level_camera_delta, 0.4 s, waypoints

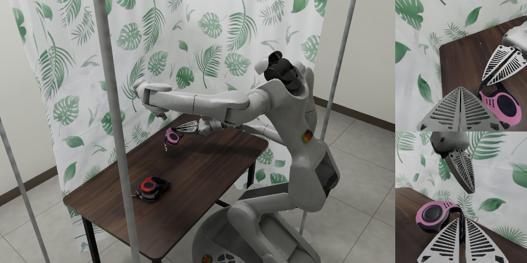R -98 1157 1710, -96 26 13, 8 -20 98, 11. L -177 1095 1727, 24 82 51, 66 25 -71, 0. Camera 1283, 0 56 83, 100 0 0

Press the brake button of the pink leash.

R469494468496501491489 L465480474506495499500
